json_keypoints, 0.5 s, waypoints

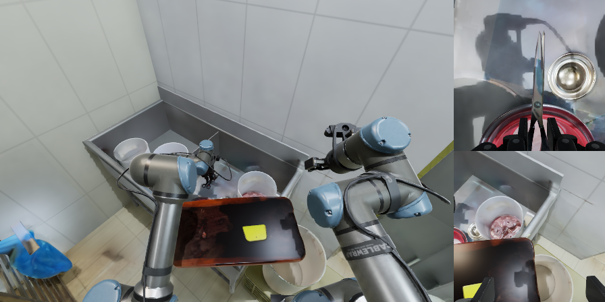R 372 -368 777, 45 -1 -89, -1 -100 1, 88. L 698 87 234, -3 -1 -100, -33 -95 2, 22. Camera -84 -68 1323, 69 4 -72, 5 -100 0
{"right": {"points": [317.5, -365.9, 884.3, 372.2, -313.9, 776.6, 371.6, -421.5, 778.1]}, "left": {"points": [701.2, 88.5, 353.7, 691.1, 67.4, 234.2, 704.8, 107.1, 233.4]}}

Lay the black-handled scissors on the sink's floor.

{"left": {"points": [758.7, 79.7, 203.7, 755.1, 70.0, 83.7, 761.8, 88.8, 83.7]}}
